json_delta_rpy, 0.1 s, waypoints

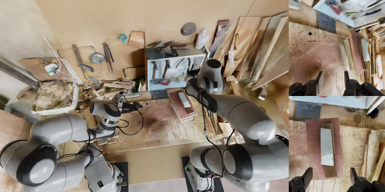R 429 -317 283, 17 0 -99, 14 -99 3, 75. L 381 70 228, 29 -71 -64, -2 -67 74, 44. Camera -153 49 1174, 55 -2 -83, -8 -100 -2

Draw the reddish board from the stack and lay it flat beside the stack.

{"right": {"position": {"x": 24.1, "y": 15.1, "z": -32.6}, "rotation": {"roll": 0.5, "pitch": 3.1, "yaw": 1.1}}, "left": {"position": {"x": 28.4, "y": -85.0, "z": -42.8}, "rotation": {"roll": -8.5, "pitch": 0.4, "yaw": -0.3}}}
